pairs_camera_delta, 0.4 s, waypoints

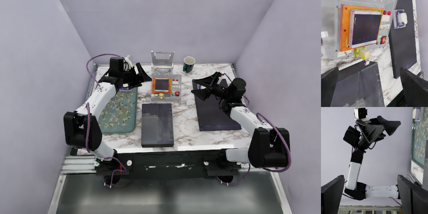R 179 -108 714, -85 -46 26, -1 50 86, 76. L -91 -149 800, 62 -28 73, 71 -21 -68, 88. Camera 851, 0 -49 -87

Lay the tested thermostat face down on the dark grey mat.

R: position x=+0 y=+0 z=+1 rotation rx=-0.3 ry=+0.0 rz=+0.0 grip=-1 | L: position x=+58 y=+2 z=+45 rotation rx=+17.8 ry=-32.0 rz=+5.1 grip=-1
